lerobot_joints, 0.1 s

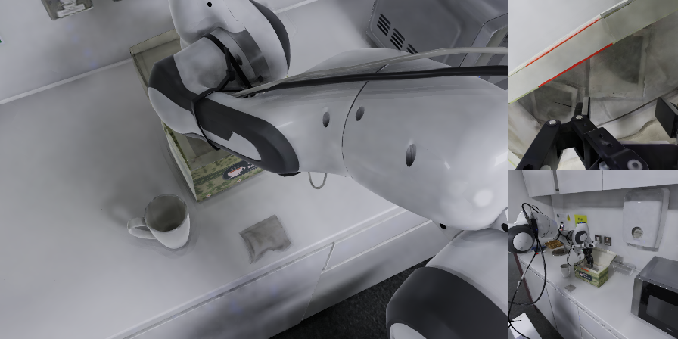R joints 2 19 7 -99 -9 122 38, 662 78 107, 9 -10 -99, 42 91 -5, 70. Camera 178 233 785, 46 -20 -86, -40 -92 0
{"j1.pos": 2.2, "j2.pos": 19.2, "j3.pos": 6.9, "j4.pos": -98.9, "j5.pos": -8.6, "j6.pos": 122.2, "j7.pos": 37.5, "grip.pos": 79}

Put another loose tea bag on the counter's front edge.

{"j1.pos": 2.4, "j2.pos": 19.4, "j3.pos": 6.7, "j4.pos": -101.4, "j5.pos": -9.1, "j6.pos": 125.1, "j7.pos": 38.2, "grip.pos": 79}
